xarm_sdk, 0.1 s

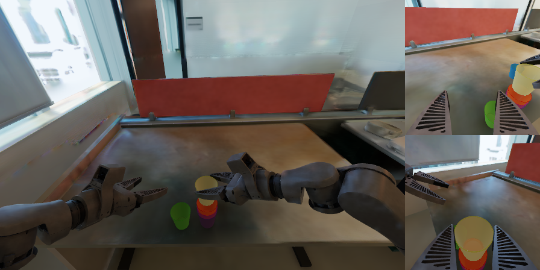R 444 25 223, 48 70 -53, 83 -56 0, 83. L 441 217 226, 77 -35 -53, -42 -91 0, 105. Base. Camera 50 23 668, 85 2 -52, 1 -100 -2
right.set_servo_cartesian([443.6, 25.4, 223.1, 179.5, -58.0, 56.3])
right.set_gripper_position(591)
left.set_servo_cartesian([440.9, 217.3, 225.8, 179.9, -57.8, -24.6])
left.set_gripper_position(740)
base.move(0.0, 0.0, 0.0)

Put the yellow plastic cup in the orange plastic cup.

right.set_servo_cartesian([443.2, 25.8, 215.6, 179.5, -58.0, 56.3])
right.set_gripper_position(536)
left.set_servo_cartesian([441.0, 217.4, 225.8, 179.9, -57.9, -24.7])
left.set_gripper_position(753)
base.move(-0.2, 0.0, 0.0)
